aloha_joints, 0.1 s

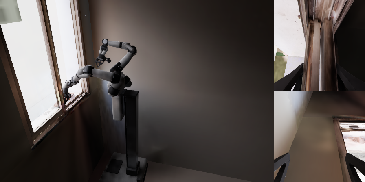R joints -45 141 8 -128 -2 -78 -34, 280 -252 342, 31 -5 -95, 1 100 -5, 89. L joints -115 20 -115 -84 16 51 -79, 436 247 136, -6 65 -76, -99 -10 -1, 49. Camera -604 1511 1017, 23 -86 -45, -97 -26 0
[-2.007, 0.349, -2.009, -1.466, 0.280, 0.889, -1.377, 0.54, -0.785, 2.460, 0.142, -2.232, -0.036, -1.369, -0.588, 0.99]

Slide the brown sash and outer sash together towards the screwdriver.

[-2.007, 0.290, -1.962, -1.466, 0.298, 0.915, -1.402, 0.30, -0.785, 2.460, 0.142, -2.232, -0.036, -1.369, -0.588, 0.99]
